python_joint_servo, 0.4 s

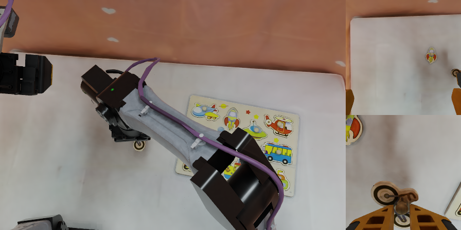R joints 52 118 95 -64 4 43, 259 78 84, 9 -1 -100, 14 -99 2, 11. L joints 12 78 98 -83 6 12, 280 274 319, 47 0 -88, -2 -100 -1, 93. Camera 24 -26 813, 37 3 -93, 8 -100 0
right.servo_j([0.900, 2.056, 1.652, -1.122, 0.073, 0.755])
right.gripper.move(0.011)
left.servo_j([0.210, 1.355, 1.718, -1.447, 0.098, 0.205])
left.gripper.move(0.093)

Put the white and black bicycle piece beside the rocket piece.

right.servo_j([0.938, 2.178, 1.826, -1.165, 0.030, 0.388])
right.gripper.move(0.000)
